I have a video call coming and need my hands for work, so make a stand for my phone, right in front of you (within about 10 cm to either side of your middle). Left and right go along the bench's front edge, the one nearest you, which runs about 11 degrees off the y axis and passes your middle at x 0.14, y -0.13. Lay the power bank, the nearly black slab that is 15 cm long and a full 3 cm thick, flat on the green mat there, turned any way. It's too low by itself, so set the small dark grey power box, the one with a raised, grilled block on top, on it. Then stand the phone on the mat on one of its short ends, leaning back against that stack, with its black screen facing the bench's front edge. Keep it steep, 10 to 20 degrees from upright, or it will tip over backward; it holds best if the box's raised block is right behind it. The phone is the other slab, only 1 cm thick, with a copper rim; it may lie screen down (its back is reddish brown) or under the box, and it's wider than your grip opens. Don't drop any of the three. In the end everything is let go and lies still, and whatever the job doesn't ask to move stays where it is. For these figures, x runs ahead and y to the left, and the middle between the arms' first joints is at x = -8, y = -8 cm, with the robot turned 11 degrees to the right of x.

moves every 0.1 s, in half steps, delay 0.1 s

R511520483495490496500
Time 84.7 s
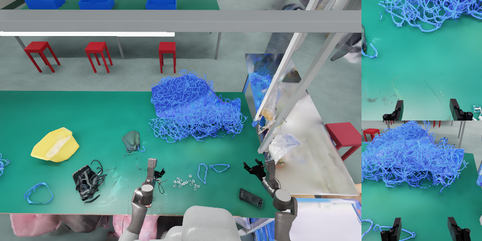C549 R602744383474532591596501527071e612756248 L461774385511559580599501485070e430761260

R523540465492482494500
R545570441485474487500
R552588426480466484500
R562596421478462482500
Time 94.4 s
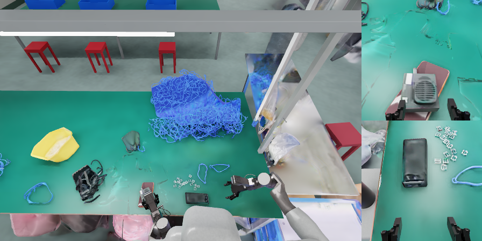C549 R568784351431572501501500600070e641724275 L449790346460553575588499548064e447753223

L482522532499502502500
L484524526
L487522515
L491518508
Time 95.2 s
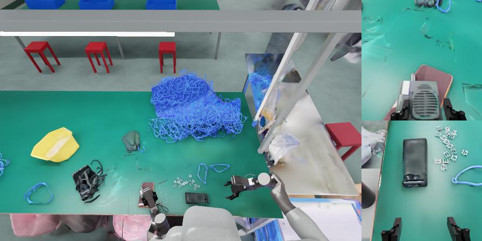C549 R568784351431572501501500600070e641724275 L446796352461553575589500547051e447756228

L498502499500500500481
L498502499500500500481
L498502499500500500481
L500482500
L502462501499502502490
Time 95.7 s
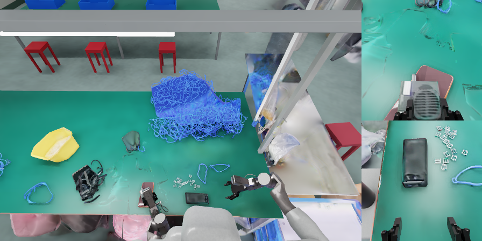C549 R568784351431572501501500600070e641724275 L446796352461553575589500546041e446756228

L532454521502524501490e460494508
L562460538503548500490
L577472542502560501490
L578480540502562501490
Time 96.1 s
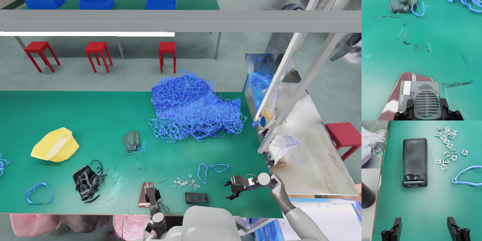C549 R568784351431572501501500600070e641724275 L456790356479554582597500525041e437754230

L576484536503562503490
L574484532503560503490
L575486522503560503490
L574488517503562503490
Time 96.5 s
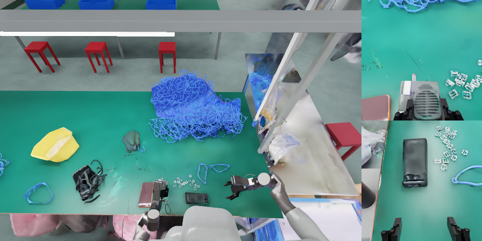C549 R568784351431572501501500600070e641724275 L471788361513554583599499485041e422750238

L575488509503562503490
L574488504503562503490
L576488492503562500490
L575490487504560501490
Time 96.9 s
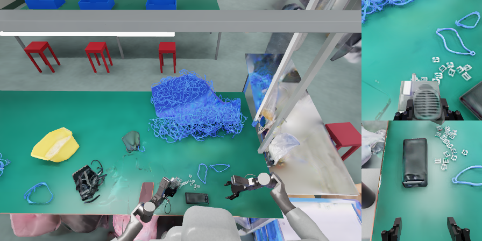C549 R568784351431572501501500600070e641724275 L488787362549554569582499443041e408744251

L576490479504560501490
L578490471503562500490
L577488465503562500490
L578488461503562500490
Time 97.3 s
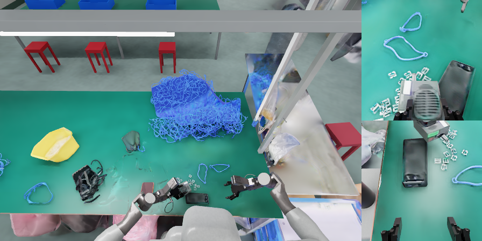C549 R568784351431572501501500600070e641724275 L506786354577553536543499410041e404741267

L581492455503560500490
L580494452503560500490
L555510470501538498490
L529524493503516497490
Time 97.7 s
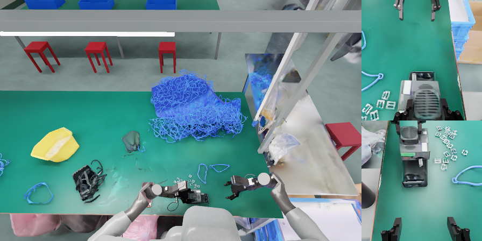C549 R568784351431572501501500600070e641724275 L519786344584554504506499400041e408744281

L510528498
L507518498
L506504499
L504500498
